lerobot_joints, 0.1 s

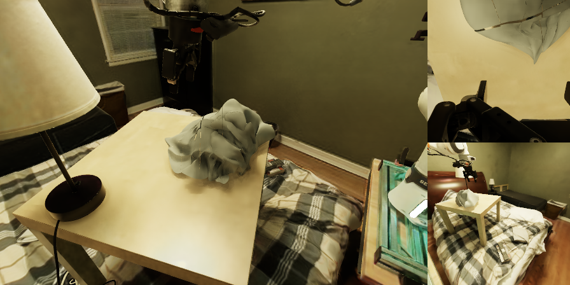R joints 61 32 -44 -71 17 106 5, 645 352 634, 20 4 -98, -25 97 -1, 87. Camera 267 732 818, 49 -66 -57, -82 -57 -4
{"j1.pos": 60.6, "j2.pos": 31.6, "j3.pos": -43.5, "j4.pos": -70.7, "j5.pos": 17.4, "j6.pos": 105.6, "j7.pos": 5.1, "grip.pos": 99}

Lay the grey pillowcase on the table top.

{"done": true}
